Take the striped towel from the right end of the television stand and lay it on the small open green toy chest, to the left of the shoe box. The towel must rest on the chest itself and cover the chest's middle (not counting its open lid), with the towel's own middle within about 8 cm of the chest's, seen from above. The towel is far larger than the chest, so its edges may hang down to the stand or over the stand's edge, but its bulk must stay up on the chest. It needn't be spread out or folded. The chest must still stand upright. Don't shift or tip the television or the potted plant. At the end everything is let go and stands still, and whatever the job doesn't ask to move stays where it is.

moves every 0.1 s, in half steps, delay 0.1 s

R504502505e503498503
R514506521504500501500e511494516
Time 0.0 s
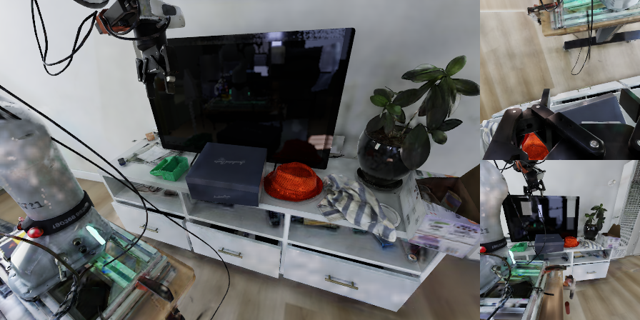C533 R446539381503594466419522555087e366459315

R532514545511502503500e522486535
R555524576520504503500e540478559
R583534601526508505500e559470585
R611542620531510508500e581468610
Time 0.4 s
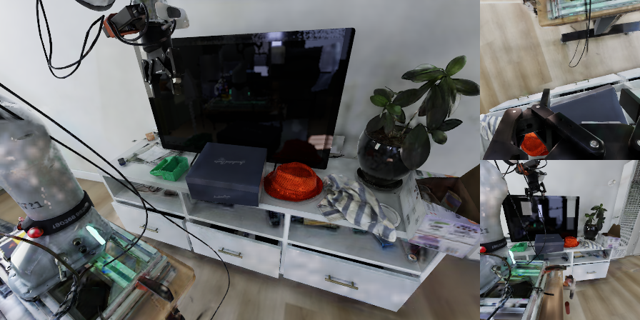C533 R448540386504595470420521556087e367458317

R642552632535514507500e606470630
R672566638539516506500e628478642
R703580636540520501500e648492649
R731594626541524497500e667510648
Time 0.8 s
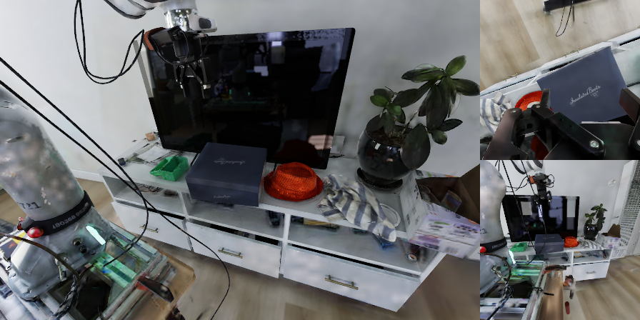C533 R468549406503600491424508565087e379454333

R675572588529518498500e631514610
R691582571527522494500e640532604
R716594557530526487500e648548597
R754612536534534480500e667570596
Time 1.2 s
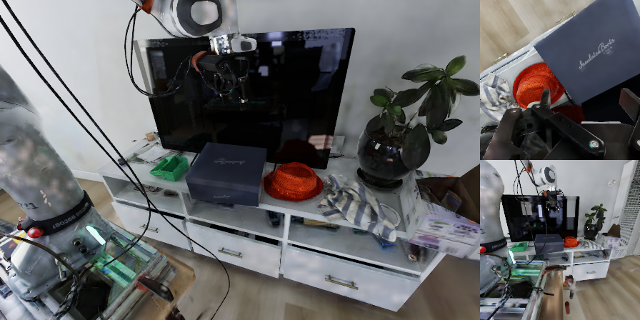C533 R495562418506600508434498575087e399456350

R697592519523526485500e633560572
R706610493520528484500e641578566
R715622472521532478500e645596557
R734636440520540469500e655616547
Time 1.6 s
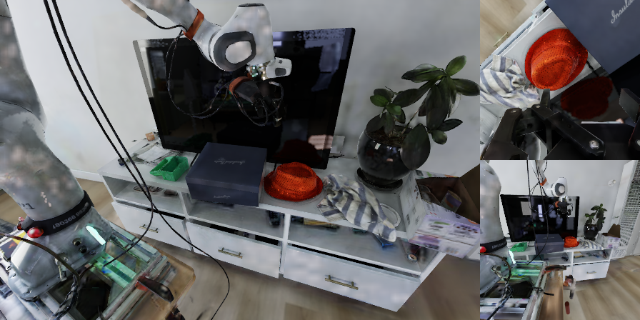C533 R525578418518597519447493585087e418465360

R678608445512528478500e619594533
R671618422508530477500e617606525
R664618405507532473500e611616516
R664624381506536469500e610626508
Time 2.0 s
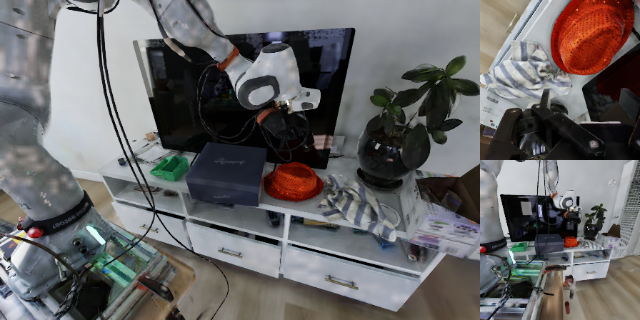C533 R549595408531593520461493592087e434476364

R649632358499536469500e606634499
R625624356496532472500e592630495
R599606374495528474500e574616491
R577576405496520478500e554594493
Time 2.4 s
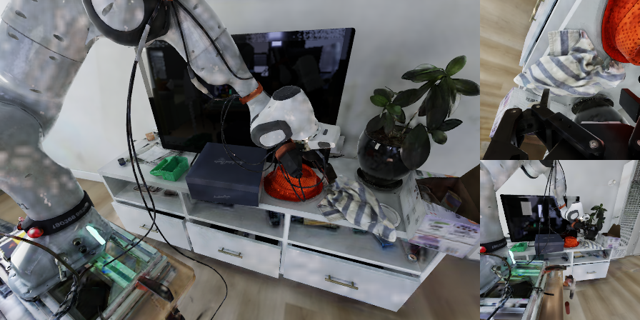C533 R569616384548587512481497598087e449494364

R556546442498512484500e536568496
R542518473499506490500e520542498
R532498495500502492500
R525490501500500494500
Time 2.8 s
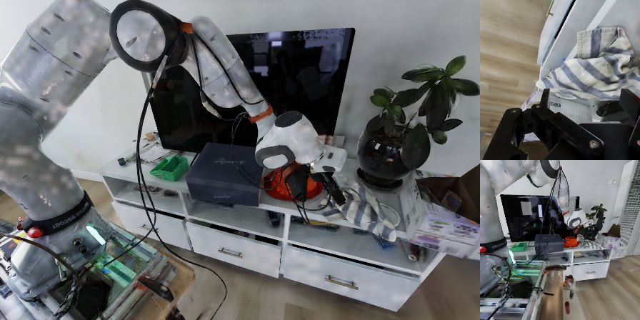C533 R575625374553584506489500599087e455504363

R521490500
R516494499
R516496498
R513498496
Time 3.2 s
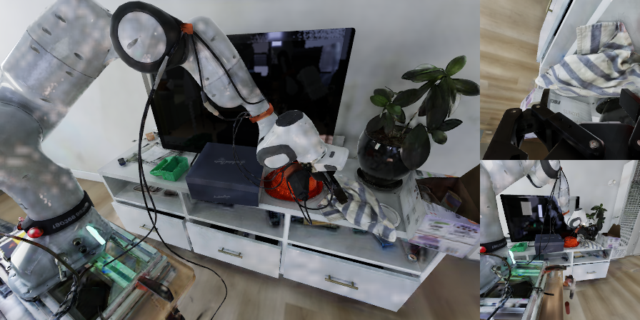C533 R576624375554584507489499599087e455504363

R510500497
R505502496
R503500497
hold
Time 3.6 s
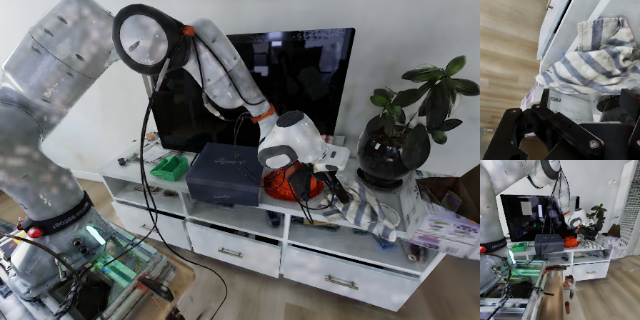C533 R577624374556583507489499599087e455505363

hold
hold
hold
hold
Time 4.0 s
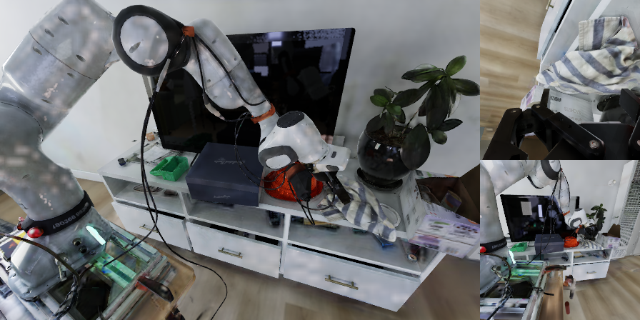C533 R578624374556583506489500599087e456505363

R514524506500500500460
R532548510500500500460
R548570514500500500461
R543566513501500502470
